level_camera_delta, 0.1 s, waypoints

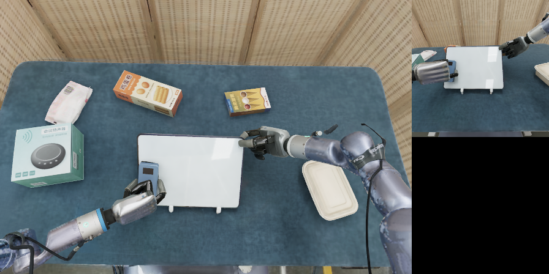R 111 696 261, -99 -10 11, 0 77 64, 5, tips -20 100 105, -40 110 134, -45 75 99, -54 73 77, -71 74 70. L -151 752 156, 2 65 76, 100 0 -3, 54, tips -1 91 123, 14 137 150, 23 79 88, 35 78 70, 53 83 64. Camera 847, 2 93 37, 100 -2 0

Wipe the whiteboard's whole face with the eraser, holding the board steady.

R500500500500500501495i500500500 L497522474499497501490t500499501i500499500
